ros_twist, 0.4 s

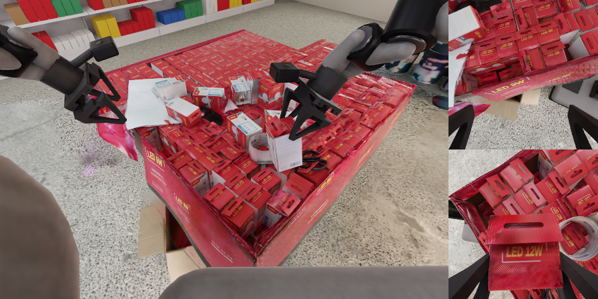R 427 -74 188, -17 49 -86, 98 15 -11, 55. L 471 298 213, 25 -52 -82, -90 -43 -1, 89. Base. Camera 68 61 500, 69 1 -73, 0 -100 -1

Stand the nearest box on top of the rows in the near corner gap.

right_twist: {linear: {x: -0.152, y: 0.074, z: -0.042}, angular: {x: 0.13, y: 0.40, z: 0.82}}
right_gripper: {position: 0.053}
left_twist: {linear: {x: 0.000, y: 0.000, z: 0.000}, angular: {x: 0.00, y: 0.00, z: 0.00}}
left_gripper: {position: 0.089}
cmd_vel: {linear: {x: 0.000, y: 0.000}, angular: {z: 0.000}}
